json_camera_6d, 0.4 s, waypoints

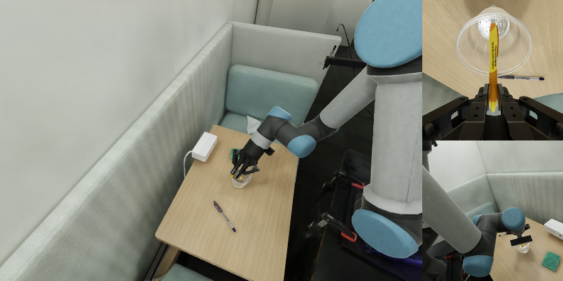R 100 133 821, -51 79 34, 62 62 -49, 11. Camera 817, 6 -65 -75
{"arm": {"position": [0.100, 0.133, 0.821], "rotation": [0.592, 0.038, 0.805, 0.619, 0.617, -0.485], "gripper": 0.011}}

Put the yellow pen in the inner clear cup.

{"arm": {"position": [0.101, 0.131, 0.820], "rotation": [0.599, 0.027, 0.800, 0.619, 0.617, -0.485], "gripper": 0.030}}
